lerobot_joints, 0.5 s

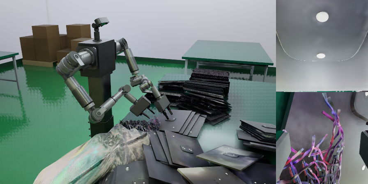R joints 131 -86 -147 -98 8 79 -46, 450 -22 84, 68 27 -68, 65 20 73, 46. L joints -118 -102 158 -75 9 82 117, 583 49 68, 56 -3 -83, 11 99 3, 80. Camera 944 -1677 905, -32 88 -34, 94 34 0
{"right_j1.pos": 130.9, "right_j2.pos": -85.5, "right_j3.pos": -146.9, "right_j4.pos": -97.7, "right_j5.pos": 7.6, "right_j6.pos": 78.6, "right_j7.pos": -45.6, "right_grip.pos": 57, "left_j1.pos": -118.3, "left_j2.pos": -101.7, "left_j3.pos": 158.1, "left_j4.pos": -74.6, "left_j5.pos": 8.7, "left_j6.pos": 81.8, "left_j7.pos": 116.7, "left_grip.pos": 100}

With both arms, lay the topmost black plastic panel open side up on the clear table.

{"right_j1.pos": 129.4, "right_j2.pos": -85.9, "right_j3.pos": -145.4, "right_j4.pos": -97.6, "right_j5.pos": 6.9, "right_j6.pos": 78.2, "right_j7.pos": -47.3, "right_grip.pos": 55, "left_j1.pos": -116.3, "left_j2.pos": -104.3, "left_j3.pos": 153.6, "left_j4.pos": -70.9, "left_j5.pos": 12.0, "left_j6.pos": 79.1, "left_j7.pos": 120.2, "left_grip.pos": 100}
